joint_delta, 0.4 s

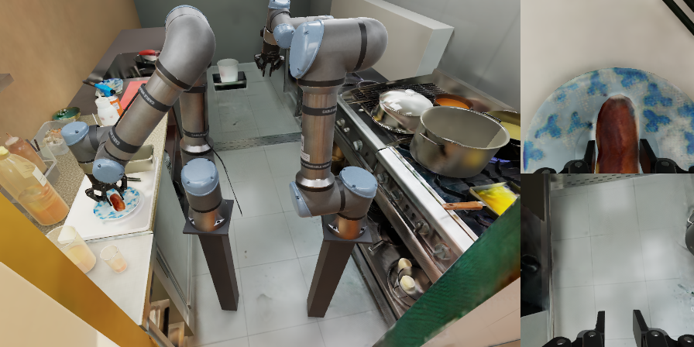R joints 104 -77 86 -117 -85 6, 602 67 306, 28 16 -95, 18 -98 -12, 28. L joints 19 -83 -141 -46 90 65, 16 606 57, 0 0 -100, 69 -72 0, 42. Camera -593 0 800, 72 7 -69, 7 -100 -2

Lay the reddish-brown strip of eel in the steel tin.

R500500500500500500501 L499516510475502498498
